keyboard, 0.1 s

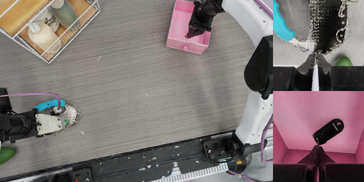R 215 705 346, -11 99 10, 95 13 -29, 2. L -356 660 -8, 1 100 2, 21 2 -98, 2. Camera 745, 1 99 17, 100 -1 0

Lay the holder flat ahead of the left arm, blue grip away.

R> x2 L> a1 f5 s1 x2
